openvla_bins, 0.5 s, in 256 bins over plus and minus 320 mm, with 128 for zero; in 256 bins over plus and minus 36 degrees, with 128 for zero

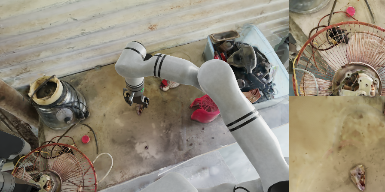R -27 34 848, 1 41 91, 96 26 -12, 48. L -310 257 604, 1 42 91, 94 29 -14, 8. Camera 864, 0 -43 -90

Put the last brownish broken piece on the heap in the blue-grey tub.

129 130 147 132 129 129 197 128 128 128 128 128 128 0
